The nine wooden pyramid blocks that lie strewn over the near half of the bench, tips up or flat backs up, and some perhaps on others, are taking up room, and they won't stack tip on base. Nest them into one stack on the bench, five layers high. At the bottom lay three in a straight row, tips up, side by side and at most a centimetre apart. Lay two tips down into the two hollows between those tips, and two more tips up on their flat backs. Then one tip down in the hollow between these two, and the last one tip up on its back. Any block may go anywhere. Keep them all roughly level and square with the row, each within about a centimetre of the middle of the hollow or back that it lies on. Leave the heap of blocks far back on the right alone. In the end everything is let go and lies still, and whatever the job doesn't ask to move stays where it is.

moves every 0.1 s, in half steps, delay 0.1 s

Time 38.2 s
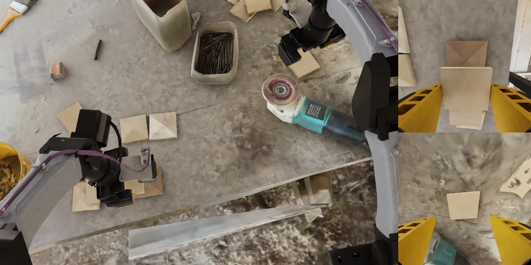C566 R548701384489599509588506547092 L440707308519598507516504401068

hold
hold
R500518500499498498500 L501514502500498500490
R498538501496498498500 L501526502503496500490
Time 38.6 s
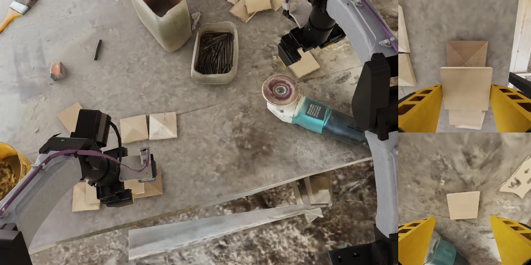C566 R548701384489599509588506547092 L440708308519598508517505402068

R498556501495496497500 L500528500
R498566507495496497500 L500524500
R498570507495496497500 L501514504
R497570505495496497500 L501512504
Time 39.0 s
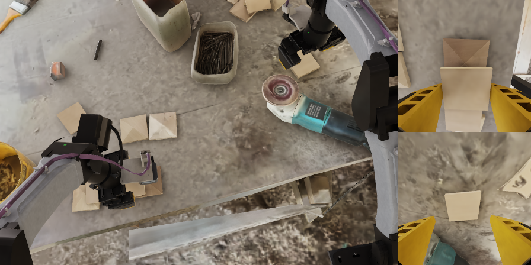C566 R548704384489599509588505547092 L440710308520598510519506402068

R496568501492496496500 L500512500
R496564498490496498500 L499512496
R496556498490496498500 L501514494
R496554498493496498500 L501514494
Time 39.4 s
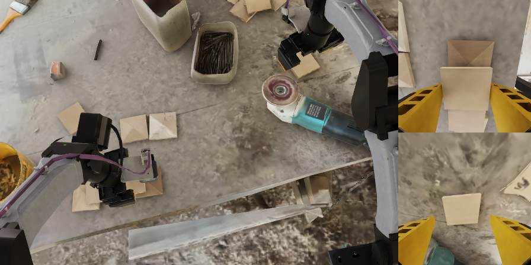C566 R549706384490599509588505547092 L440710309520597511519507402068

R496552498493496498500 L501512494
R496552498493496498500 L499510496
R496544498493498498500 L500508497
R497532497493498498500 L500506497
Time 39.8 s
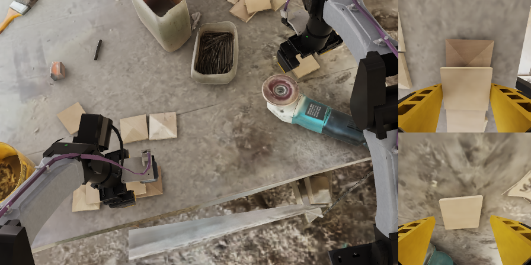C566 R549710385490599507588506547092 L440711308520598510519506402068

R496514498497498500460
R498500501500500500460
R498500501500500500460 L498500501498500501526
R497500500500500500460 L498500501500500500526
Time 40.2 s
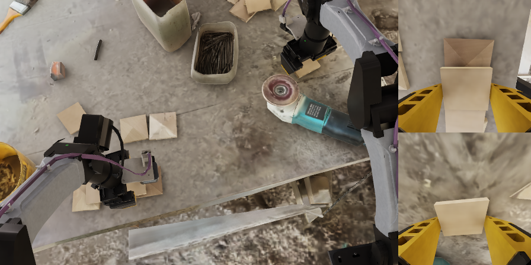C566 R549713384491599505588505548068 L440712308520598509519505402069

R500484500500500500460 L498498501500502500523
R502466499500500500460
R503438500 L501482502
R505414496 L501466504
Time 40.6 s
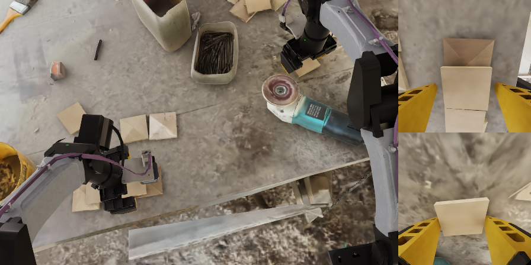C566 R548710385491599507588505548068 L440712308520598509519505402092

R507408489 L501440504
R512414480 L501414507
R508414447487500513490 L500400503
R506408418483498527490 L499394496
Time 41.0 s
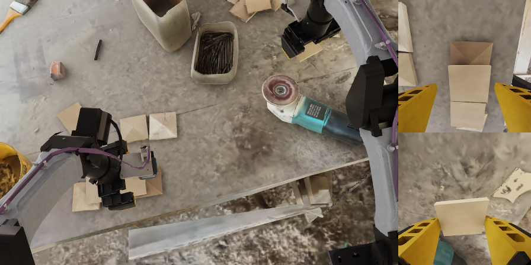C566 R548697387490599511587503549068 L441705311520598509519505402092

R499402403482496538490 L508414488502504490500
R498368412491498543490 L521434485506506479500
R493356431503500544490 L529450484509508472500
R484364426503498544490 L535454492512512464500
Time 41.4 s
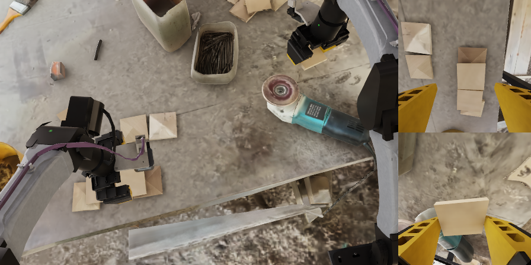C566 R549689376475597501585521548068 L443696311525596512518507402092

R477382415497496547490 L538458493514512460500
R476398419494496543490 L539466494515512462500
R466410417495496545490 L543466499518514459500
R454416411497498547490 L546460506523514455500
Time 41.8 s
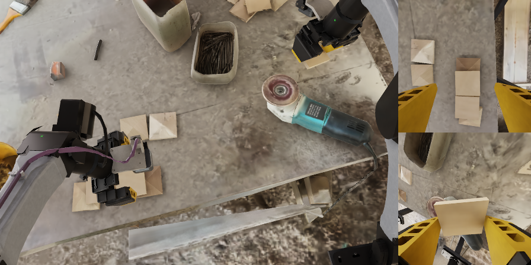C566 R546679367459591498579537548068 L447693309540591512516506402092

R453424417500498544490 L542460510524514460500
R443426430507498546490 L543456512527514460500
R435434436509500546490 L544454513528514459500
R430444436507500546490 L543454512527512457500
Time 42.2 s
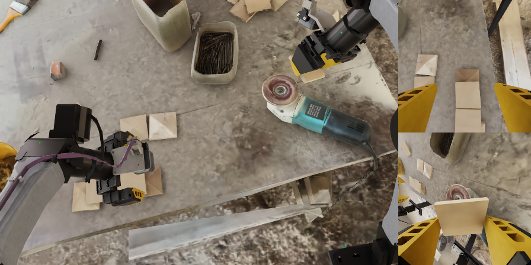C566 R541676355445583492572552546068 L452691309555582516514510401092

R423444434508500548490 L541454513527512457500
R421442435506500549490 L543452512529512456500
R425442437506502549490 L541450513530512458500
R424440438506502549490 L541448513530512458500
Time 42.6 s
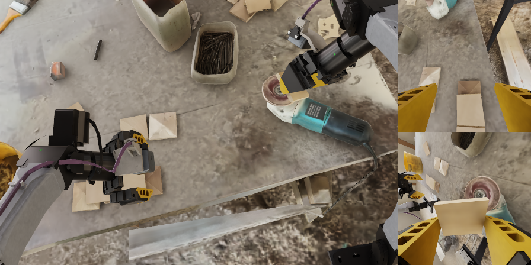C566 R531675344432573489562564545068 L457690310569570518513513402092

R424442435506502552490 L541446513530512455500
R427442438505502550490 L539446513529512456500
R428440437505502550490 L539444513527510454500
R428438440504502553490 L540442514527510454500
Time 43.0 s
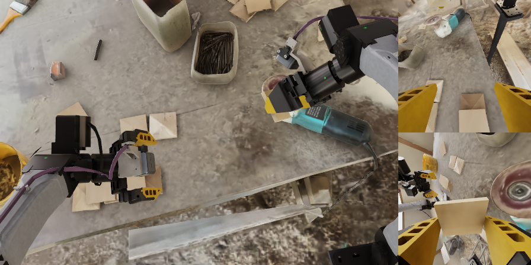C566 R522675333421561487551575543068 L463687311581555521511520403092

R431440440504502553490 L539444513526510456500
R428438443504500553490 L540444511526512456500
R426438444506500555490 L542444510527512454500
R431436450506498552490 L539448507526512456500
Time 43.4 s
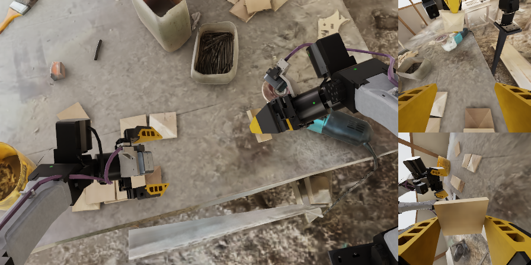C566 R514676323413548487540583540068 L466684312588541523514525404092

R424440461506498555490 L543450506525514454500
R420440475507498556490 L543448509526516456500
R424444479507498553490 L540446508526516459500
R434442492509498549490 L542444507526514466500
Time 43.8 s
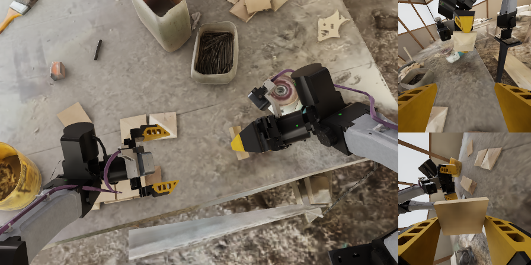C566 R501678314406530486523590536068 L472682314595519522517528405092

R444446501510498544490 L542444504524512473500
R455452505510498538490 L540448501524510478500
R466454502511498532490 L533454499520508484500
R474454500511498530490 L526464500517506486500
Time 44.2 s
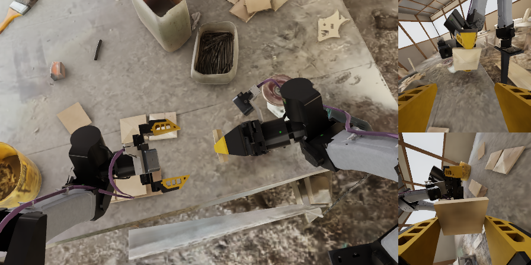C566 R494678315403518486512593535068 L477679315598509520516531406092

R480458498511498527490 L520470499514504489500
R485464497510500522490 L520476499512502490500
R483468495511500520490 L518478500511502491500
R485468497510500518490 L520480502511500491500
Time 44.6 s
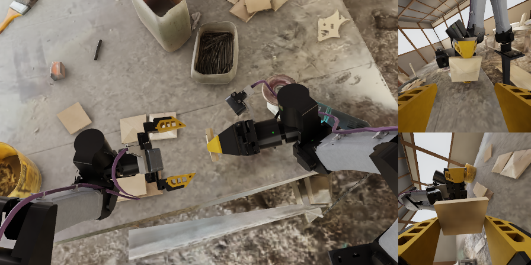C566 R490677315402510485504593535068 L481676315598503517515534407092

R487470497508500516490 L515484503509500492500
R494470499509502514490 L511482504509498495500
R498466501510502512490 L507482505509496495500
R500466500510502512490 L504482505509496495500
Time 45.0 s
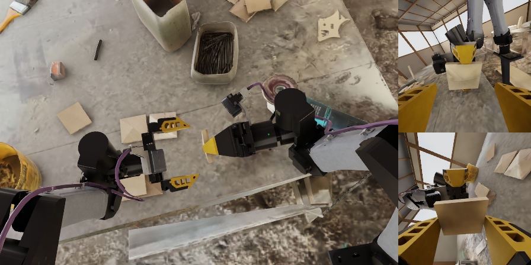C566 R488677315401507485501594535068 L482676314599501516514534407092

R502470499509502511490 L504484505510496497500
R502472499508502509490 L502486506507496497500
R503478497508500506490 L501490504504498499500
R502482496507500505490 L501494504
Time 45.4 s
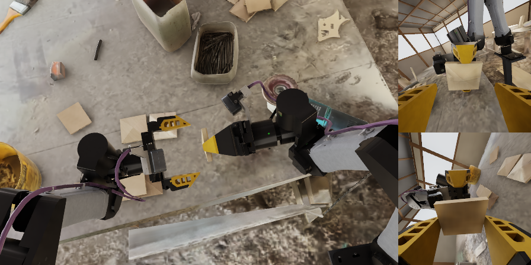C566 R488676315401504485499593537068 L483675315599500517516537408092

R502486496
R503486497
R502488499
R502488499
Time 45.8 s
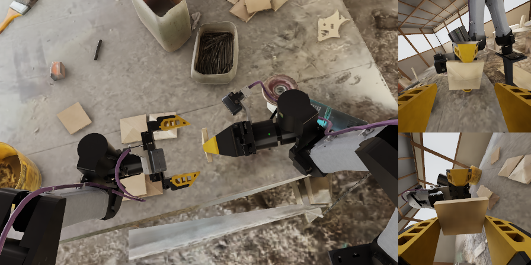C566 R488675315401504485498592538068 L483675315599500517516537408092

R502492499
hold
hold
hold
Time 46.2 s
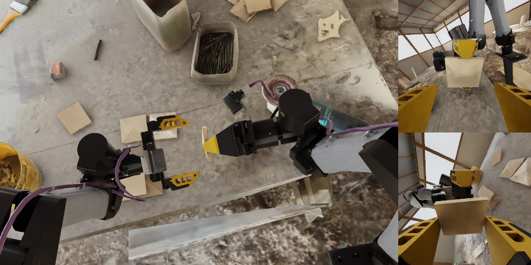C566 R488674314401503485497592539068 L483675315599499517516537408092

hold
L508492504504500502500
L514490504507500502500
L523490507507500502500
L529490507
L533494509
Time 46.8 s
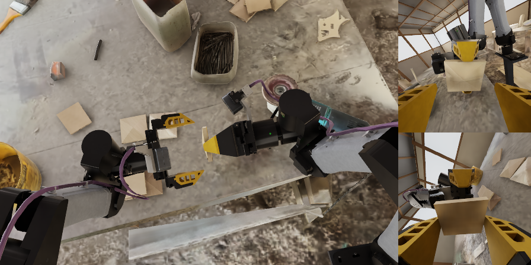C566 R488674314401503485497592539068 L485674315599500516515538409092

L534498511
L522502511
L510506510
L500512510
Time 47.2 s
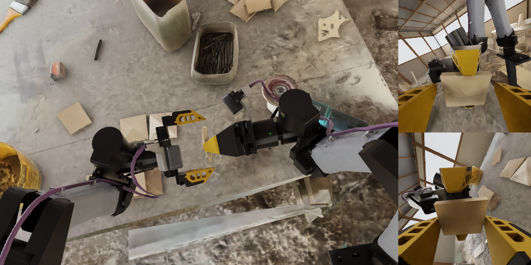C566 R488674314401503485497592539068 L491672316599499515514541410092

L501512507
L499512506
L501512504
L501510504
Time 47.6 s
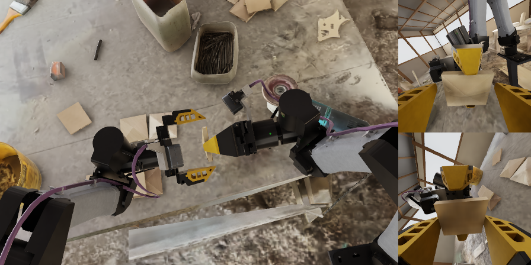C566 R488674314401503485497592539068 L491673317599500516515540410092

L501506502
L501502502500500500460
L500498500500500500460
L502500499500500500460
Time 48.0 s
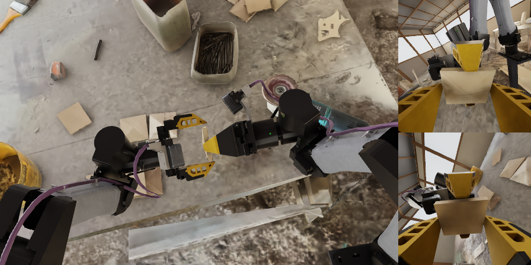C566 R488674315401503485497592540068 L491673317599500517515540409071

L501498502500500500460
L500498500500500500460
L500498500500500500460
R500502500499500498526
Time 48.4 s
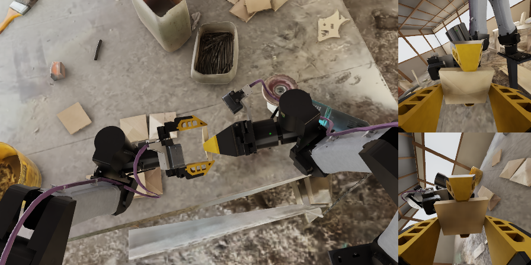C566 R488674315401503486497592540068 L491674317599500517515540409067

R500502500499500498526
R513502503499500498523 L489498499
R522500505 L475498495
R536498507 L460498492
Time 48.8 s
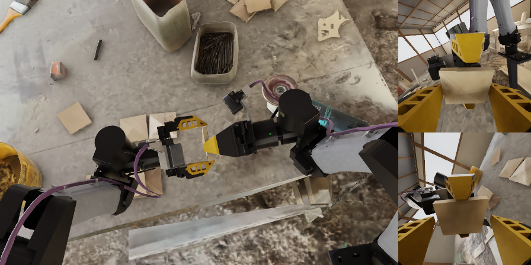C566 R489674315401504486498592539093 L491674317599501517515539409067

R548496508 L449498488
R524504511511492494500 L437506479496498514490
R497514515521484488500 L432514470491498528490
R474522519529480482500 L428518463487498539490
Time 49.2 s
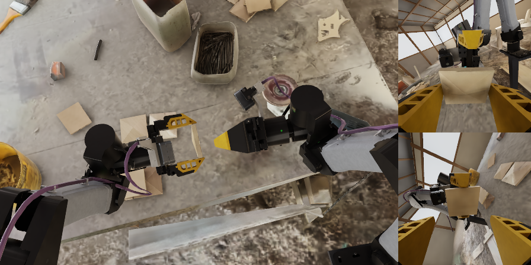C566 R494676317401507487501591542093 L483674319597506522518539410067

R465522526535478479500 L427534461480498545490
R464536522535478477500 L430552464471498547490
R464552516531478472500 L427560461468496549490
R465566518529478469500 L425558458468494549490
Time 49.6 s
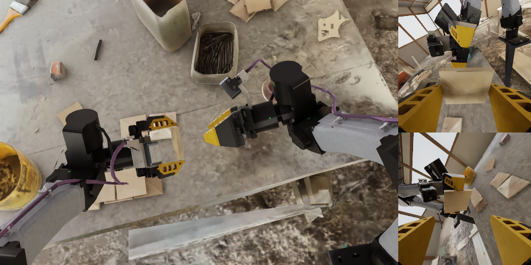C566 R488675323403518481503579562093 L473677318592529525514537408067

R465568521528482467500 L424548454471494550490
R468566524529482469500 L425540455472492548490
R468562524529482469500 L425534455474492547490
R468562524529482469500 L425530458475492546490
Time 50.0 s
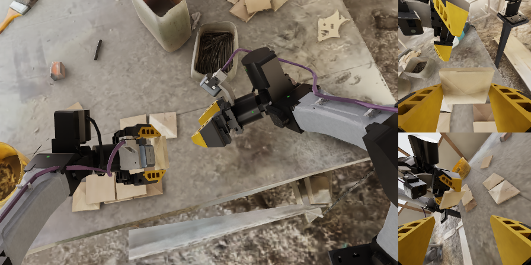C566 R482681327409534478506566575093 L462684315580555525510528405068

R469560525530482468500 L424526461478492546490
R469560522530482468500 L424524464478490546490
R471558524532482469500 L425522465478490546490
R471560524530484470500 L424520467478488546490
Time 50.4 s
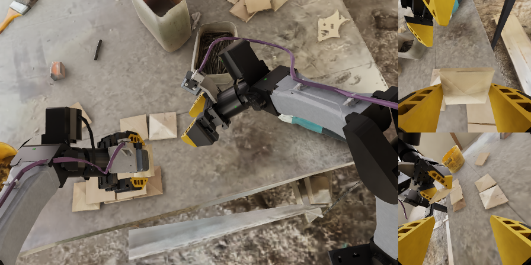C566 R476686332416549479507549587093 L451689313563575522508521403068

R472560526529484469500 L422520468478488546490
R470560527529484469500 L421522469477488545490
R469558528529484469500 L421524469475486546490
R470558527529484469500 L421526469475486546490
